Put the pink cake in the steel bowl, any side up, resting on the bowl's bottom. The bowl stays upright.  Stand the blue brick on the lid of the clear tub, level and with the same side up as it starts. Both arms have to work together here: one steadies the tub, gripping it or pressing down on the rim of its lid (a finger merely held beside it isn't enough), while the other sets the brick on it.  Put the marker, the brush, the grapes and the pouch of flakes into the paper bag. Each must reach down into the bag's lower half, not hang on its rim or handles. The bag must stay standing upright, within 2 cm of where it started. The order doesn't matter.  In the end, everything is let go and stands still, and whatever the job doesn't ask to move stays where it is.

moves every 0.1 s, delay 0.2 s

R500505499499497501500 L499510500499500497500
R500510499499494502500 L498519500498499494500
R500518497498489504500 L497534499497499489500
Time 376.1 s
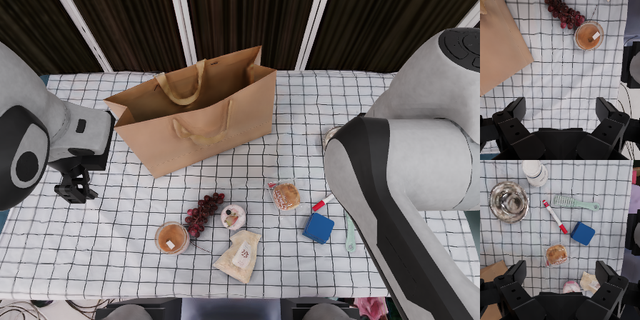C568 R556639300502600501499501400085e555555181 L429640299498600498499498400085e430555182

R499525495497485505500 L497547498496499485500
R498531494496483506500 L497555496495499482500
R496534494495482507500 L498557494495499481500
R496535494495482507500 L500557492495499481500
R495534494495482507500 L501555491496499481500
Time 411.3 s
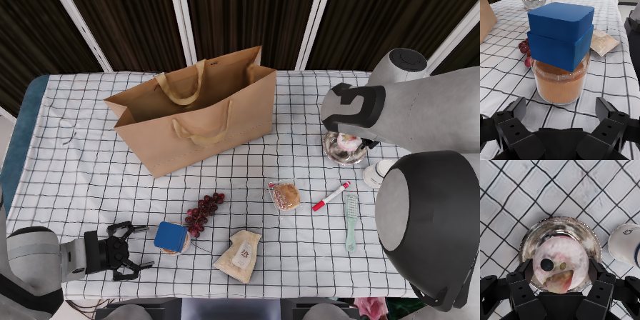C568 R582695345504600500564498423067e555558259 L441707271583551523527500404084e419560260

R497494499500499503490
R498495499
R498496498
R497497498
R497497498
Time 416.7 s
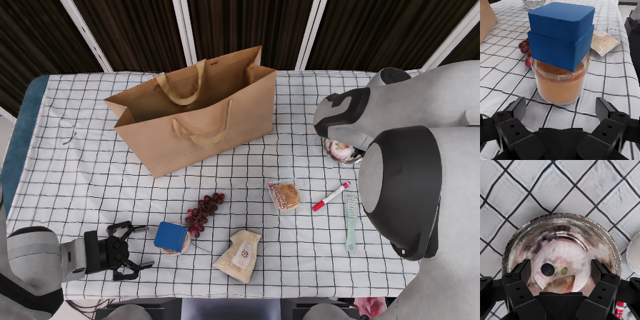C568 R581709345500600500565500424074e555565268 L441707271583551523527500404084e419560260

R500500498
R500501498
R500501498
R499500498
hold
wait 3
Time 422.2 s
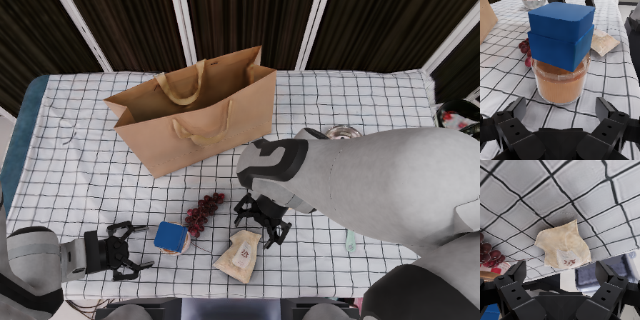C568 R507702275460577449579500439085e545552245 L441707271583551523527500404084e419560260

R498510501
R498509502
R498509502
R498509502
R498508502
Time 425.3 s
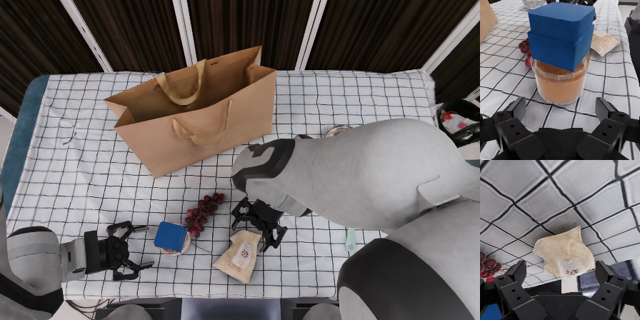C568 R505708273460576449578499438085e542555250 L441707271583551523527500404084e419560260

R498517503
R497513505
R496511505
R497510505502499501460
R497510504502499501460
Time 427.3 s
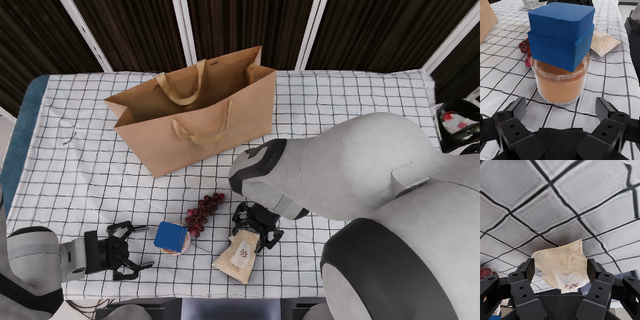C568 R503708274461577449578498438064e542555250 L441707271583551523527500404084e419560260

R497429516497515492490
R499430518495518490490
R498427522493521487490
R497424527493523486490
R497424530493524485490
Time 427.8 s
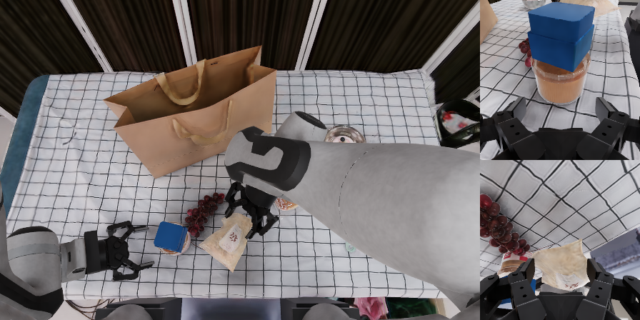C568 R498685283459579454565490425064e548549233 L441707271583551523527500404084e419560260

R498426530494525484490
R499429530494525483490
R500433530494524482490
R500436530495524481490
R500440531495524480490
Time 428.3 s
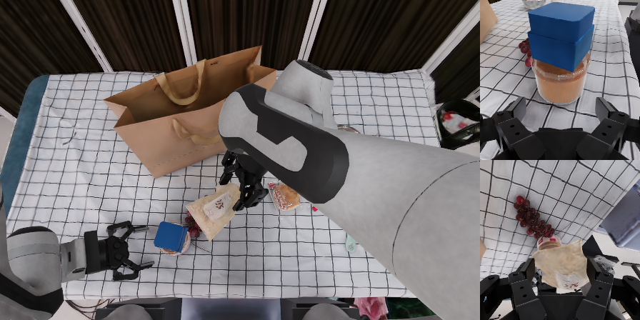C568 R493660296459583462537477410064e551547223 L441707271583551523527500404084e419560260

R501442532495524480490
R502445532495524480490
R503448534495524480490
R504453536495524479490
R504458538495524479490
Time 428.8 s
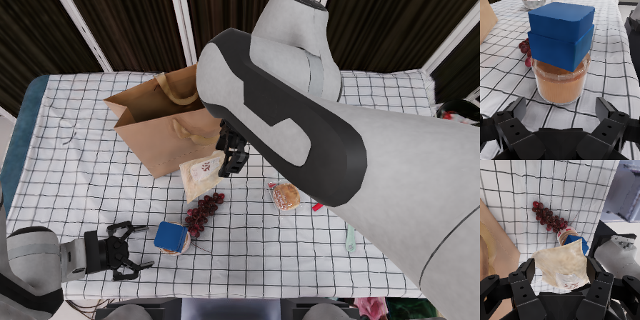C568 R490642308466589469509471405064e551547221 L441707271583551523527500404084e419560260

R505463540495524479490
R505466541495524479490
R506470542495525479490
R506472543495525479490
R507476544496525479490
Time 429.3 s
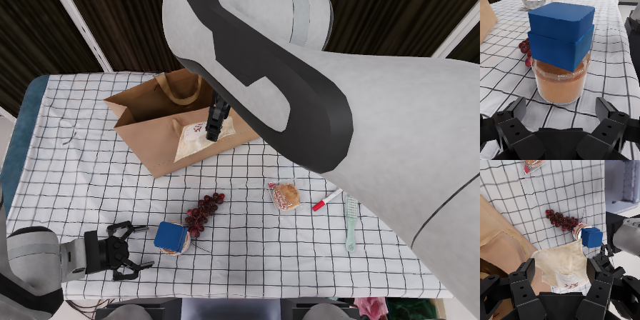C568 R488627322479594475473470409064e548548230 L441707271583551523527500404084e419560260

R508478545496525479490
R508480545496526479490
R508482545497526479490
R507484545498526479490
R507486545499526480490
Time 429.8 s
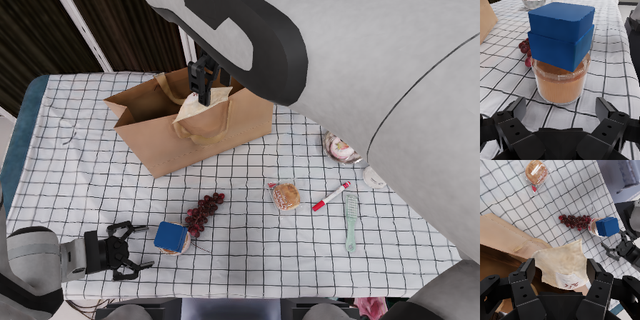C568 R488622337492597476442475422063e543553244 L441707271583551523527500404084e419560260

R506488542499525481490
R507490538500524482490
R508490533501521484490
R509491528501518486490
R509490522501515487490
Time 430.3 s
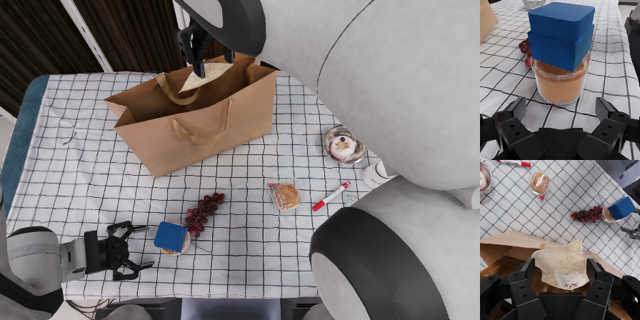C568 R487622350503597475421487440063e538561259 L441707271583551523527500404084e419560260

R510489518502513489490
R510489516502512490490
R511488514502511490490
R511488510502509491490
R511488510502509491490
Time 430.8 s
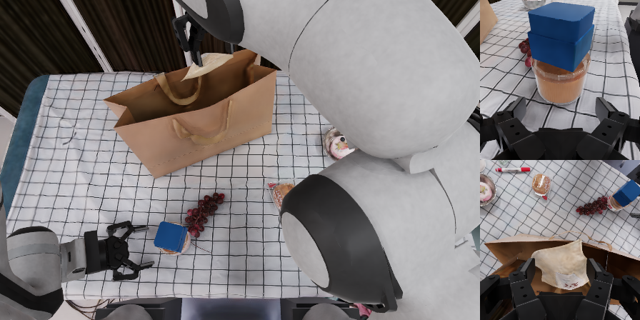C568 R487623356507596474414493450063e535567267 L441707271583551523527500404084e419560260

R511489509502510491490
R512489508502509492490
R512489506502507493490
R512488504502505494490
R513487502502505494490
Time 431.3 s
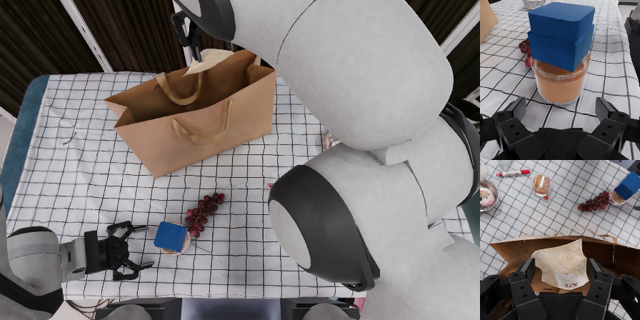C568 R486623360509596474411496455063e532571271 L441707271583551523527500404084e419560260

R513486500501505494490
R513486500501505494490
R510488500501503495490
R506493501501502497490
R502498501
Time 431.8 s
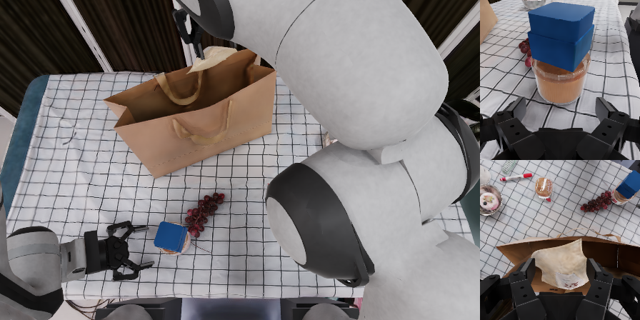C568 R489621360512596475409500458063e532572271 L441707271583551523527500404084e419560260

hold
R500502500
hold
hold
hold
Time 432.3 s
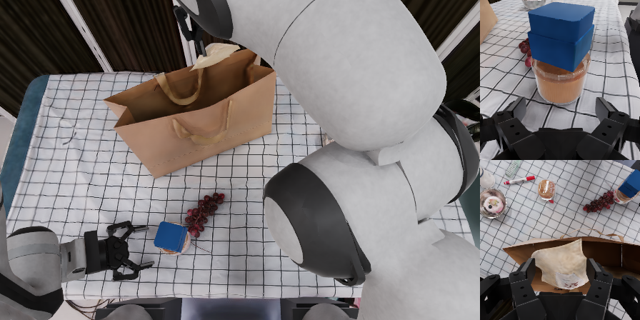C568 R489620360513596475409502459063e531572271 L441707271583551523527500404084e419560260

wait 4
R502509501501500500490
R503518502501501500490
R504533502
R505545503
R505546501502501501490
R506547498
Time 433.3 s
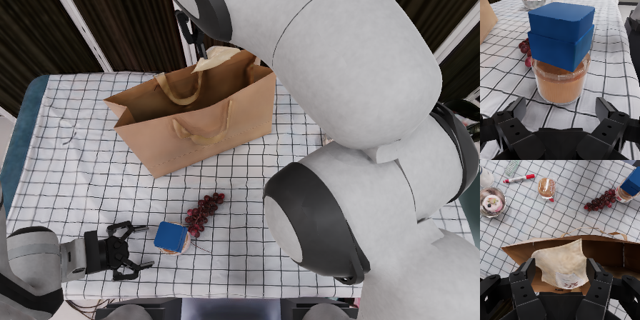C568 R490625361514596475409502460063e532572272 L441707271583551523527500404084e419560260

R507547495
R508541493
R509542492
R509543492
R508540492
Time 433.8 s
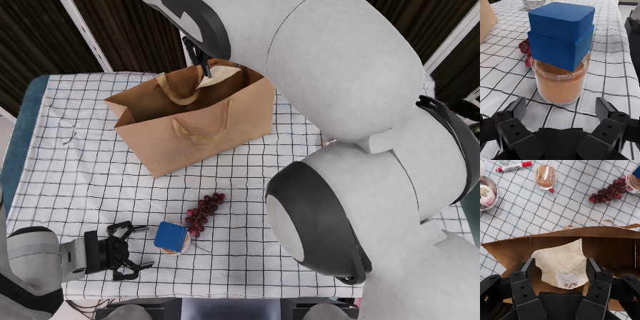C568 R490644363514596475409503460062e532572272 L441707271583551523527500404084e419560260

R508542492
R508544493
R507541494
R507544494
R506547496
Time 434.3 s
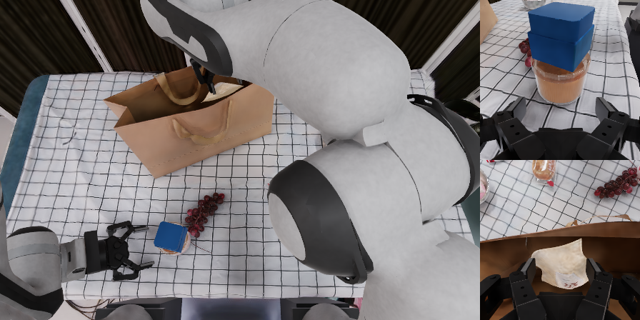C568 R492659362514596476408503460062e533572272 L441707271583551523527500404084e419560260

R506544497
R505543498
R505539498
R505534499
R504527499
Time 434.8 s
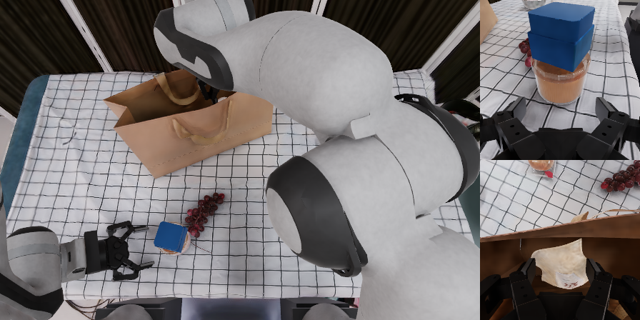C568 R493674361514596475408503460062e532574273 L441707271583551523527500404084e419560260

R504522499
R504519499
R504517499
R504516499
R504514499
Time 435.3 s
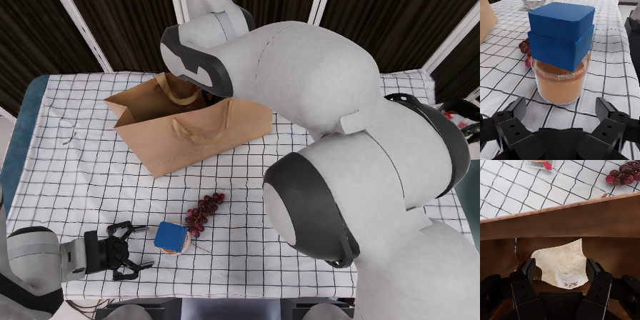C568 R494681361514596475408503460062e532576275 L441707271583551523527500404084e419560260

R504514500
R504515500
R503514500
R503512499501501501520
R503509499501501501520
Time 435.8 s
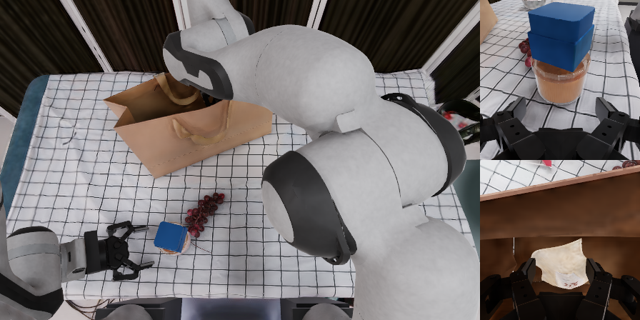C568 R494684361513596475408503460062e532576276 L441707271583551523527500404084e419560260

R503506499502501501520
R503505500502500501513
R503505500502500501505
R503505498
R502503497
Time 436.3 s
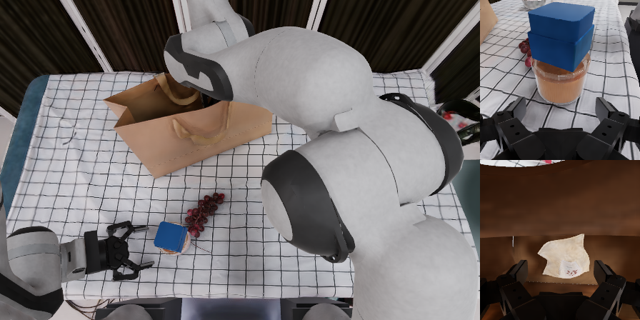C568 R494685361513596476408503460082e532577276 L441707271583551523527500404084e419560260

R501501497
R500498497
R499496497
R499497498
R499498499
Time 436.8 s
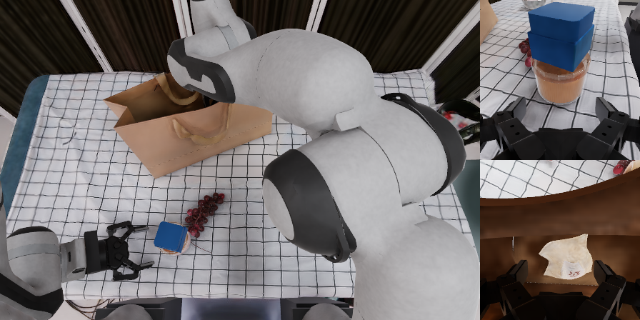C568 R495687361513596477408503460082e532576276 L441707271583551523527500404084e419560260

hold
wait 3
R499490500
R498480501
R497458500
R496438500
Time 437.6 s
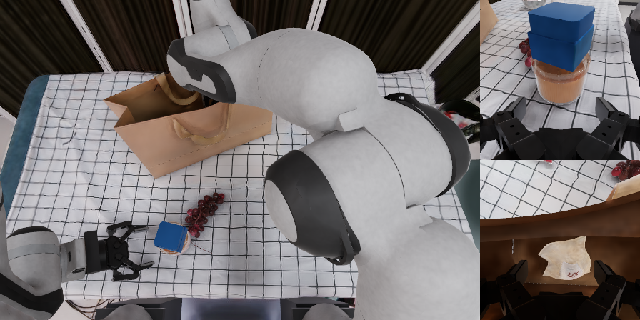C568 R495685361513597477408502460082e533575274 L441707271583551523527500404084e419560260

R495423499
R494416499
R493415499
R493418498
R506429491492501498484
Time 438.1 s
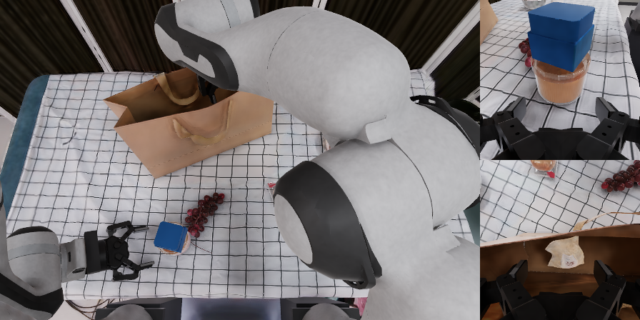C568 R494660361513597479408504460082e534569270 L441707271583551523527500404084e419560260

R519438485488501497484
R530466482486501496487
R537489483486501496495
R541507483486500497500
R530510487488498498500
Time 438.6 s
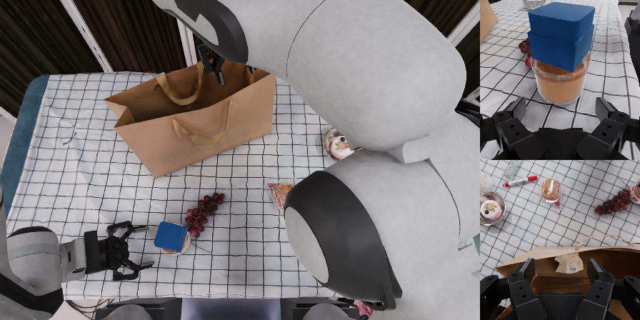C568 R500639357517594471408505462065e536566267 L441707271583551523527500404084e419560260

R529516487489498498500
R529520485490497498500
R533524483489497498500
R528519486491497498500
R529520486491498498500
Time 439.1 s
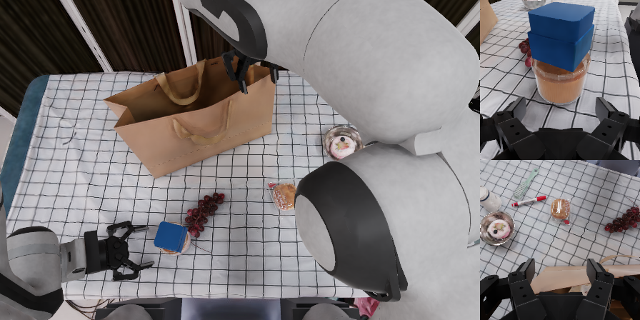C568 R514645352520589460407504463065e539566268 L441707271583551523527500404084e419560260

R531520485492498498500
R534524483491498498500
R527519486493497499500
R528520485493497499500
R528521485493497499500
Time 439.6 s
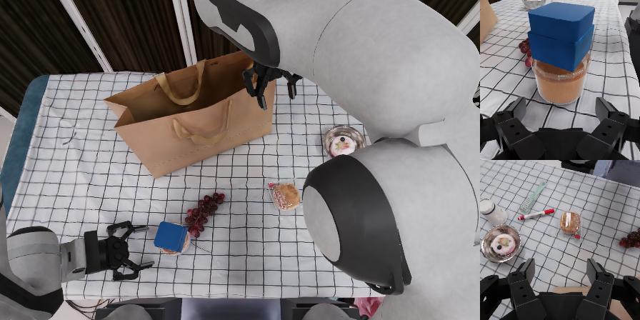C568 R524652347523585452407505464065e541566268 L441707271583551523527500404084e419560260

R532524482493498499500
R525519486494498500500
R526520484494498500500
R527521482494498500500
R530524479493498500500
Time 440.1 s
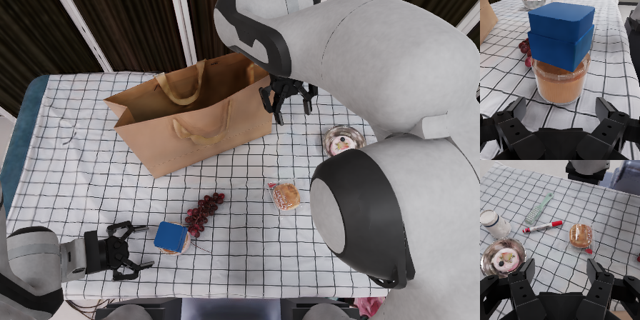C568 R535661341526579445407505463065e543566269 L441707271583551523527500404084e419560260

R524519483494498501500
R525519480494498501500
R525520479494498501500
R528523475494498500500
R522517480495498501500
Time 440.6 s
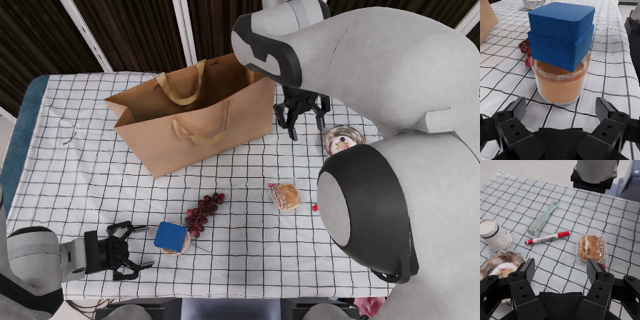C568 R545670333528574439407505463065e545566269 L441707271583551523527500404084e419560260

R524518479495498501500
R525519479494498501500
R529522476494498501500
R523517481495498501500
R525520481495498501500
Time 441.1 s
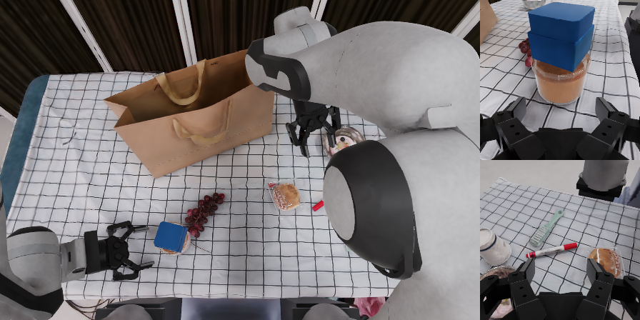C568 R554678324530569434407504463065e547566269 L441707271583551523527500404084e419560260

R526521482494499501500
R530525480493499501500
R524521485494499501500
R526525486494499501500
R527527486494499501500
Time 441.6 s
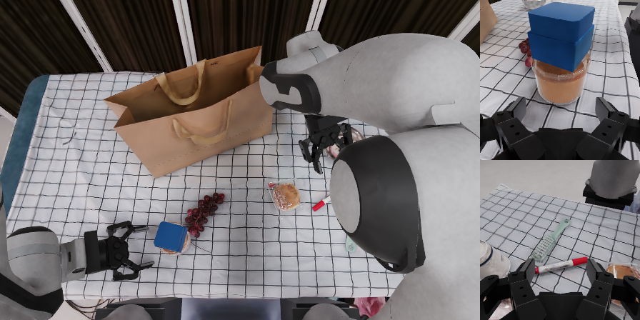C568 R564685316531564430407503463065e549567270 L441707271583551523527500404084e419560260

R531530484493499500500
R525525488494499501500
R525526488494499501500
R522525490495499501500
R521524490496499501500
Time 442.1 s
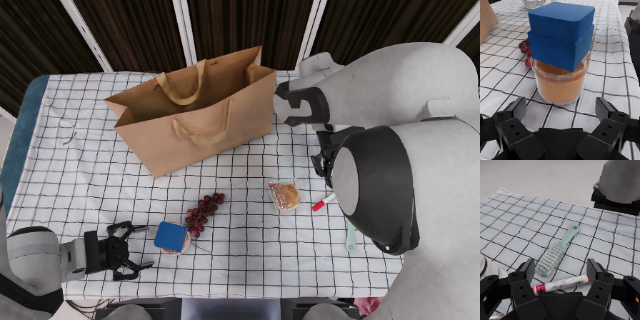C568 R572693310531559426407503463065e550569273 L441707271583551523527500404084e419560260

R518521492496499501500
R515518493497499501500
R512516495498499502500
R510514496
R509513497
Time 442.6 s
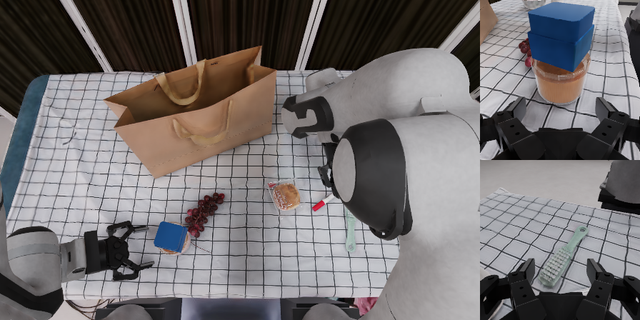C568 R578700304532557424407502463065e552572276 L441707271583551523527500404084e419560260

R509511497
R508510498
R508510499
R508510499
R508510499
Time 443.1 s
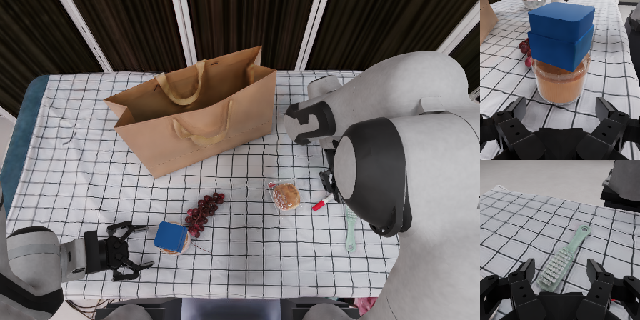C568 R579703302532557424407502463065e552572277 L441707271583551523527500404084e419560260

R507508501
R506506502
R506505503
R505504504
R505504504
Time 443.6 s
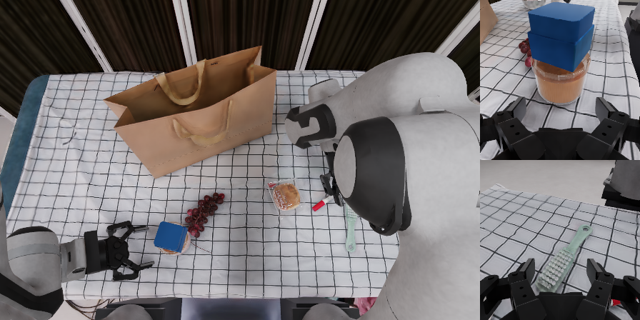C568 R579705301532557424407501463065e553573277 L441707271583551523527500404084e419560260

R505504504
R503503504
R501502504
R499501504
R498500503
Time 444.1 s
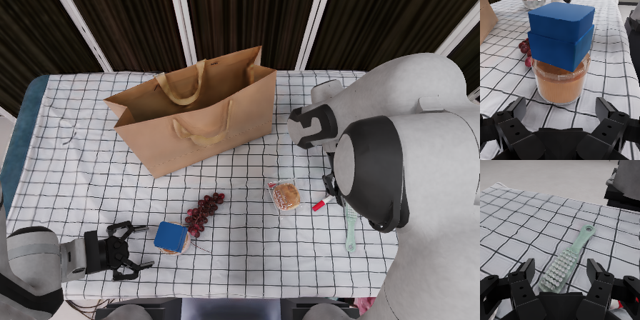C568 R581706301531557424407500462065e553574278 L441707271583551523527500404084e419560260

R497499502
R498498500
R498498499
R499498498
R499498498
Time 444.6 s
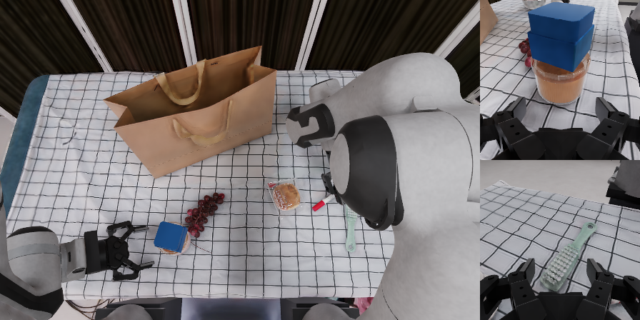C568 R581706302532557424408500461065e552574278 L441707271583551523527500404084e419560260

R499498498
R499498498
R499498498
R499499499
hold
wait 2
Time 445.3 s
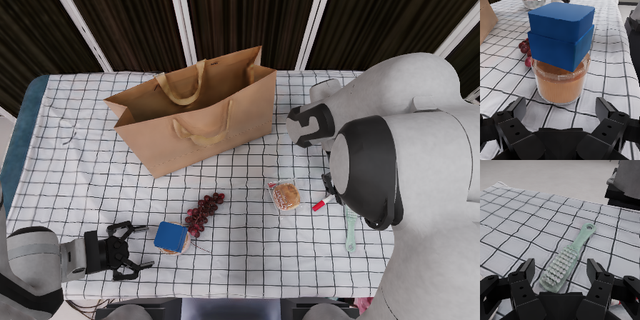C568 R581706302531556424408500462065e552575278 L441707271583551523527500404084e419560260

R502503494499499500500
R505507488
R506513484
R507519482
R507521487
R506520492
R505515496502498500500
R504511498503498500500
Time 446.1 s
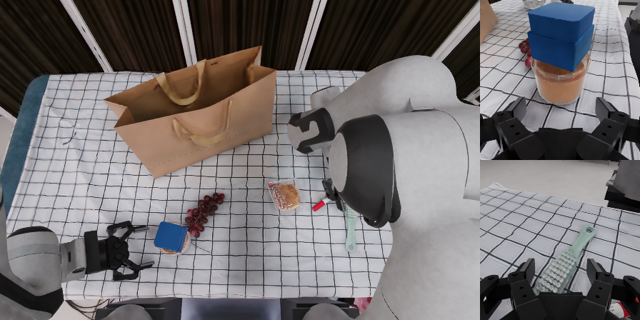C568 R582709297531554422407499462065e552575279 L441707271583551523527500404084e419560260

R503508499503498500482
R503506499503498499482
R504506499502498499485
R503506499502498499494
R502506498
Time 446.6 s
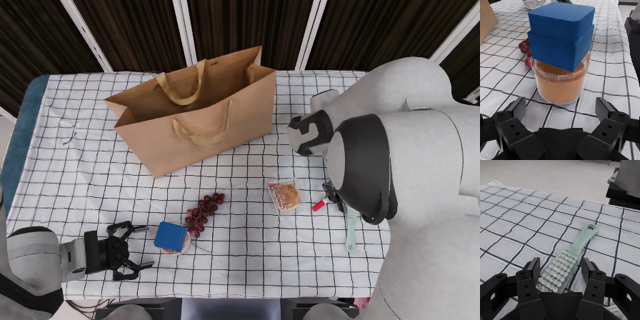C568 R582711297531554422408499462047e552576280 L441707271583551523527500404084e419560260

R502505499
R500504499
R500502499
hold
hold
